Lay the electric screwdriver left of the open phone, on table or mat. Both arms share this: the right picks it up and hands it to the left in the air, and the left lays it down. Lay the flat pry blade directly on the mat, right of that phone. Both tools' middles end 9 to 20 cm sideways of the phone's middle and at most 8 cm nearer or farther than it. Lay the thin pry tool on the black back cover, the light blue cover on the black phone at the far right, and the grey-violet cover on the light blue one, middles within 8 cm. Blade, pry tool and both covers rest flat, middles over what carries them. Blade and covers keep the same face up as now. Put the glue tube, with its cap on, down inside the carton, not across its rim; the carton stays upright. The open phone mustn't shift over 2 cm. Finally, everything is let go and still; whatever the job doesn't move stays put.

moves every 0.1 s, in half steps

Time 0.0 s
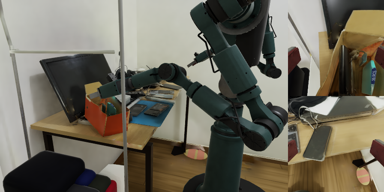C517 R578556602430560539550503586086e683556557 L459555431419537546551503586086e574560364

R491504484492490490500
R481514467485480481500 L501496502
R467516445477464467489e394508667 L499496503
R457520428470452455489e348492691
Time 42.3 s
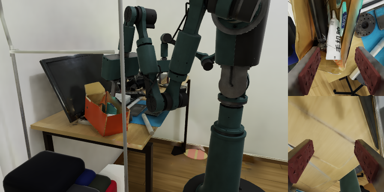C517 R529582579502600493596500528045e595541577 L475557435480596518565500576038e514554405

R410508438494548497481
R413516450495548498485
R421526466496548500488
R427532476498548501492
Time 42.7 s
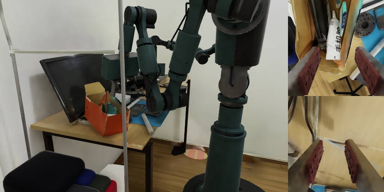C517 R511587570499599489599500489023e583532569 L475557435480596518565500576038e514554405

R447528486497536499495
R463520491498524501500
R483510498500512500500
R497502502
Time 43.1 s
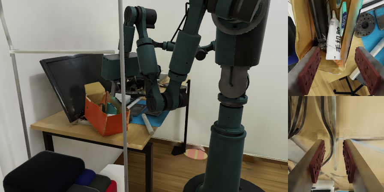C517 R504591569497599489596500474020e579527566 L475557435480596518565500576038e514554405

hold
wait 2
R505502518504500503495
R513502536507500505495
R515504544509500504495
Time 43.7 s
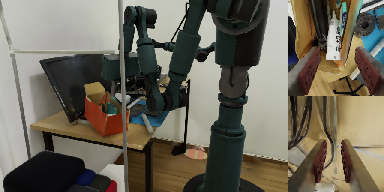C517 R505590573494599492596504474015e582530568 L475557435480596518565500576038e514554405

R514504542507500505500
R508504523
R503502505
hold
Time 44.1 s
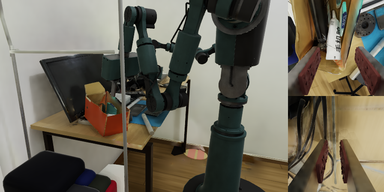C517 R507591578492600495596506474013e584533570 L475557435480596518565500576038e514554405

hold
R500510500502498499500
R503518501
R503518501
R501518502
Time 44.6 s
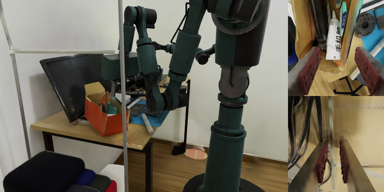C517 R507594577493600495597506475013e584533570 L475557435480596518565500576038e514554405

R501510502499498498487
R501502502499498498487
hold
hold
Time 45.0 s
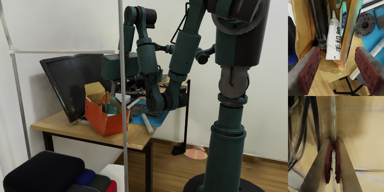C517 R508595578494600495597505476003e585534570 L475557435480596518565500576038e514554405

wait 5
R518498495
R535496489
R544478476501498502497
R547460460
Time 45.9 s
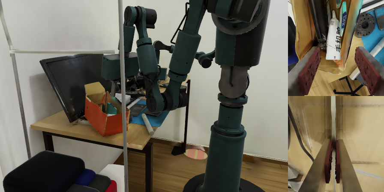C517 R515591574493600495597506477003e590539568 L475557435480596518565500576038e514554405

R539448435499494503497
R531436416500490504497
R503456398501492511497
R476480387502494515497
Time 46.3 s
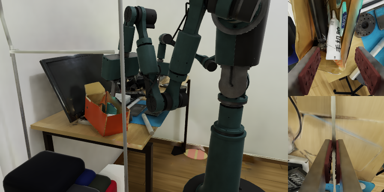C517 R518581555487599495598512482003e593543558 L475557435480596518565500576038e514554405

R467492383502494512497
R463494385502494512497
R461496385502494515497
R461496385502494515497
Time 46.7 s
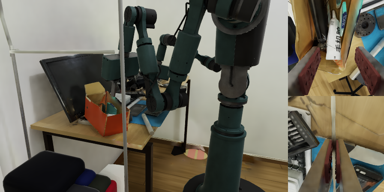C517 R510580529477597496596522486003e592541544 L475557435480596518565500576038e514554405

R454502388502494512497
R447508392502492512497e488468433
R439520403502492512497e482460444
R431530410500492512497
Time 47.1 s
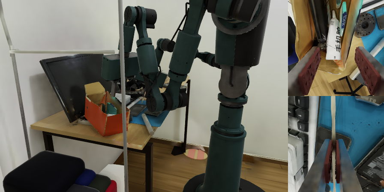C517 R497584507468595496595531492003e589534532 L475557435480596518565500576038e514554405

R447536442500494509497
R465538467501496506497
R484532484
R497522495
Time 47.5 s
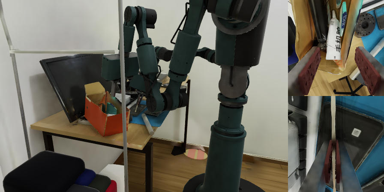C517 R491591501465593495594535494003e586529528 L475557435480596518565500576038e514554405

R499510498
hold
hold
hold
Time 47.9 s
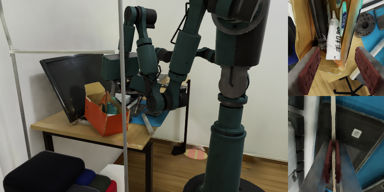C517 R491592500465593496594535494003e586529528 L475557435480596518565500576038e514554405

R500500500500500500514
R500500500500500500508
hold
hold
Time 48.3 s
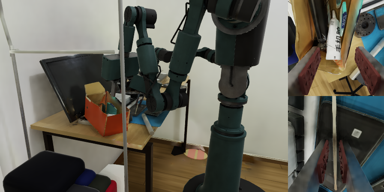C517 R491592500465593495594535494011e586529528 L475557435480596518565500576038e514554405

hold
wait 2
R506482499
R511466499
R530446513500500500510
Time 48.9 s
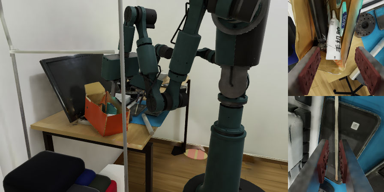C517 R493586500464593495593535494014e587530529 L475557435480596518565500576038e514554405

R550430527500500500510
R559432540499500498517
R565436546499500498514
R547456535500500500508
